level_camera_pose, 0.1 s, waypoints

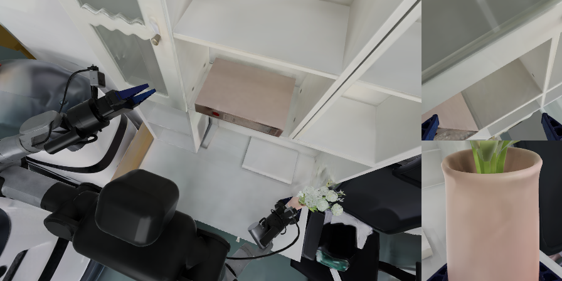R 454 1097 119, 78 18 59, 60 1 -80, 64. L -180 466 370, 87 -19 45, 6 -87 -49, 87. Camera 1159, 0 92 40, 100 0 0
R614774280578518559560501420064 L455617343587481545506413451087

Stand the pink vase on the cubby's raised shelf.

R597766279563517576577500436023 L454635342593481531506423436088
